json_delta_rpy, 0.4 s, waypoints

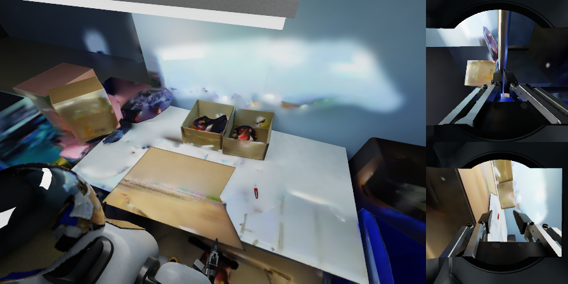R 245 -240 99, 98 16 -12, 15 -18 97, 48. L 236 465 6, 96 29 -1, 0 -1 -100, 8. Camera 11 -313 1091, 63 23 -74, 35 -94 0

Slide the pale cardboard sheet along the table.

{"right": {"position": {"x": -13.1, "y": 14.2, "z": -76.5}, "rotation": {"roll": -9.3, "pitch": -7.7, "yaw": 5.0}}, "left": {"position": {"x": -4.9, "y": 9.5, "z": -0.5}, "rotation": {"roll": 0.4, "pitch": 0.1, "yaw": 0.1}, "grip": 0.00}}
